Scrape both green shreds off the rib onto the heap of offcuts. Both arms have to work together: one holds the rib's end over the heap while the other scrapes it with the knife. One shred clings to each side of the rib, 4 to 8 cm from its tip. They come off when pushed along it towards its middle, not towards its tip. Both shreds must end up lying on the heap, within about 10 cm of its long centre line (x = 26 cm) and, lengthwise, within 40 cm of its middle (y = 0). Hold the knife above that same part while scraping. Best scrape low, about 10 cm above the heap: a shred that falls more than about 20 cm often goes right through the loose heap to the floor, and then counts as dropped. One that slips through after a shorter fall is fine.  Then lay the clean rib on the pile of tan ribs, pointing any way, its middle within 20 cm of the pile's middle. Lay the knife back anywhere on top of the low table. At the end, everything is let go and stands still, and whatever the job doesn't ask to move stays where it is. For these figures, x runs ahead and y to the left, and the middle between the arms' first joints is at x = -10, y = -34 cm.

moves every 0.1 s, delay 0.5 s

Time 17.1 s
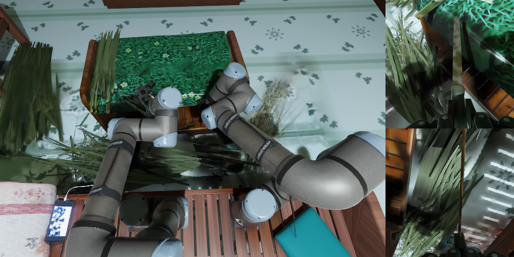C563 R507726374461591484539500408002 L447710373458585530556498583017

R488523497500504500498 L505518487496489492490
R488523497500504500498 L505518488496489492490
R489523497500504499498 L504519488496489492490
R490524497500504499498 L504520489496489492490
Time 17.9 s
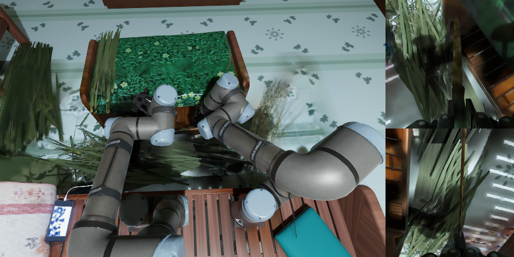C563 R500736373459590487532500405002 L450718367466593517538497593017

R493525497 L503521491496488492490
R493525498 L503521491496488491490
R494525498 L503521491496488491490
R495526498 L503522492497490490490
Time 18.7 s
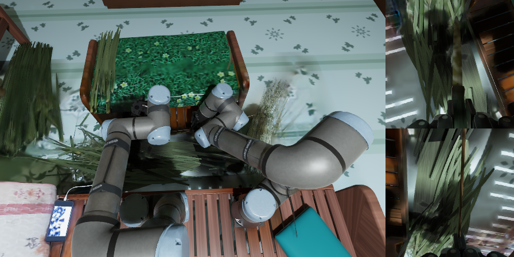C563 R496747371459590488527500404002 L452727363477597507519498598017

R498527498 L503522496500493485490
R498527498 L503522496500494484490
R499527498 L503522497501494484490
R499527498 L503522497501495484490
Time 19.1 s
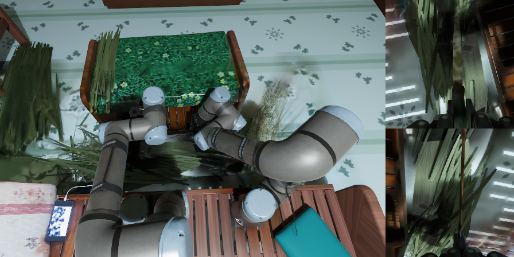C563 R494752371459590488527500404002 L452732361486599503511499599018

R499526498 L503521498501495484490
R499526498 L503521498501495484490
R499526499 L502521499501495483490
R499526499 L502522500501494483490
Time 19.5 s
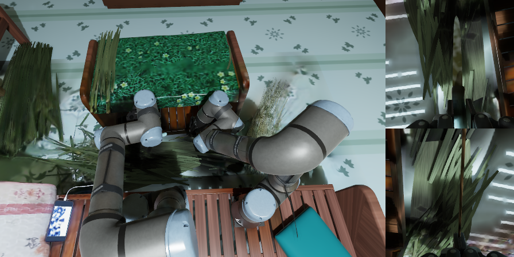C563 R494758370459590488527500404002 L453737360498600502505498600018

R499527499 L502522500501494483490
R499527498 L502522500500494484490
R499527498 L502522500500495484490
R499527498 L502522500500495484490
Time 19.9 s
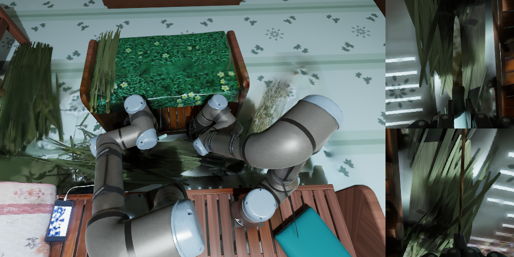C563 R493764370459590488527500404002 L454742360510599504501496600018

R499526498 L502522501501495484490
R500526498 L502521501501495484490
R500526498 L502521501501495484490
R500526498 L502521501501495484490
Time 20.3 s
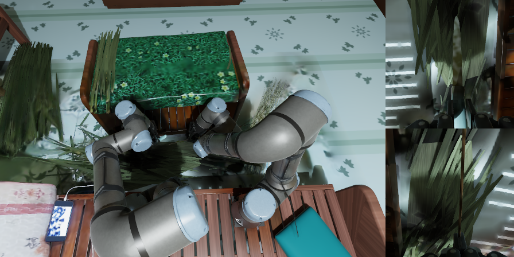C563 R493770370459590488527500404002 L454747360525597506495495600018

R499527498 L502521500501495484490
R499527498 L502521500501494484490
R499527498 L503521500501494484490
R499526499 L503521501501494483490
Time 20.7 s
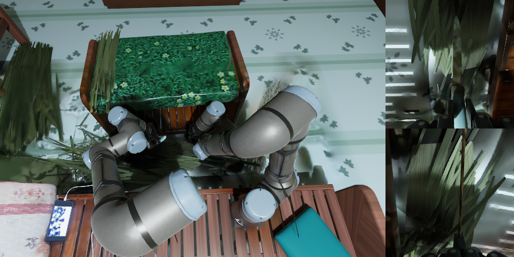C563 R492776370459590488527500404002 L454752360537592508490495599018

R499526499 L503521501501495483490
R499526499 L503521501501495483490
R500526498 L503521501501495484490
R499526498 L503521501500495484490
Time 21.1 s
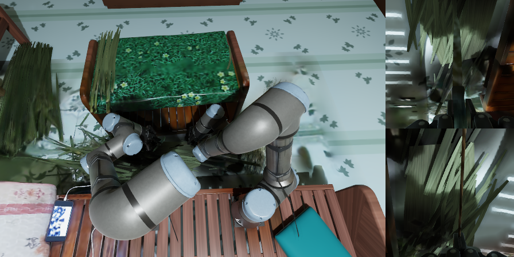C563 R492782369459590488527500404002 L455757360549587511485496599017

R499526498 L503521500500495484490
R499526498 L503521500500495484490
R499526498 L503521500500496487490
R499526499 L503521500500497491490
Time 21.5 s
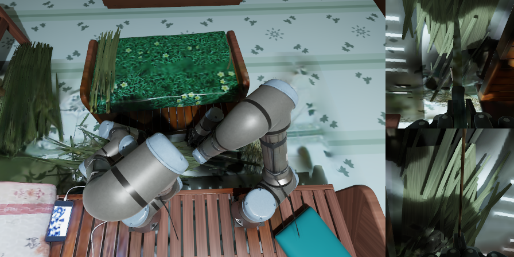C563 R492788369459590488527500404002 L455762361560579515480497598017

R499526499 L504521500500498494490
R499527499 L504521500500499497490
R499527499 L504521500
R499526499 L504521500
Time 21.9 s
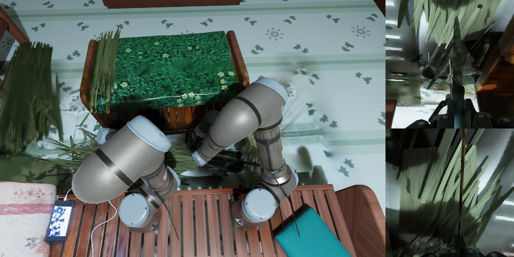C563 R491794369459590488527500404002 L456767361569570518476499597017

R499525499 L503520500500499499490
R499523499 L504519500
R499520499 L503517500
R500519499 L503515500
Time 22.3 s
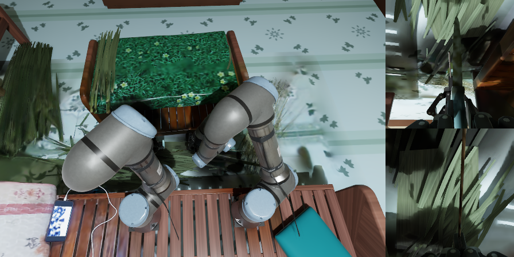C563 R491800368459590488527500404002 L456772361573566520474500597017

R500517499 L503514500
R500516499 L503513499
R500515499 L503512499
R500514499 L503511499
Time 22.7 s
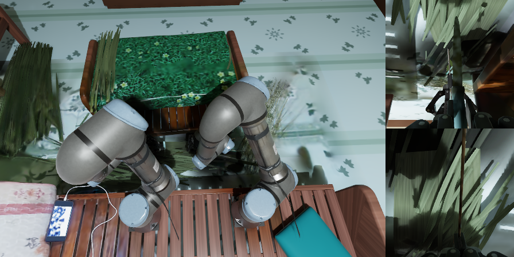C563 R491805368459590488527500404002 L457776362573566520474500596017

R500513499 L503510499
R500512499 L503509499
R500511500 L503508499
R500510500 L503508499
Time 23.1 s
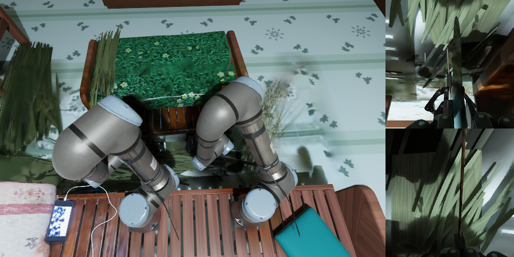C563 R490809368459590488527500404002 L457780362573565520473500596017

R500509500 L503507499
R500508499 L503506499
R500507499 L502506499
R500507499 L502505499
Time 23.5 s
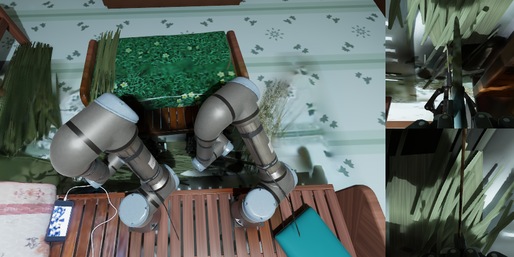C563 R490813368459590488527500404002 L457783362573565520473500596017

R500506500 L502505499
R500506500 L502504499
R500506500 L502504499
R500506500 L502504499
